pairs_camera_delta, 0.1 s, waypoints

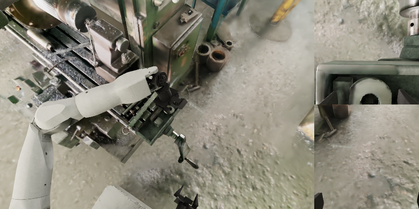R 189 507 1076, 50 -57 65, 85 48 -22, 89. L 68 17 887, 33 59 73, -62 72 -31, 55. Base. Camera 820, 0 -39 -92

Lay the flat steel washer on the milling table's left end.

L: position x=+0 y=+0 z=-1 rotation rx=-0.2 ry=+0.3 rz=-0.1 grip=-39 | base forward=-1 left=+0 turn_left=+0.0
